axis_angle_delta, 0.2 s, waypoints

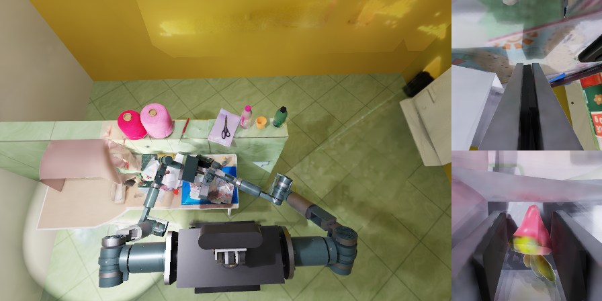R 356 131 26, 5 19 -98, 97 -24 0, 27. L 444 129 36, -10 -75 -66, 97 -21 10, 0. Camera 23 12 1379, 39 -2 -92, -4 -100 0

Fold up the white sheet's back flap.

right position: 0.0 -0.3 -0.3; rotation: -0.78 0.50 0.37 0.4; gripper: 2.6
left position: -1.1 -0.4 0.0; rotation: 0.24 0.86 -0.44 4.4
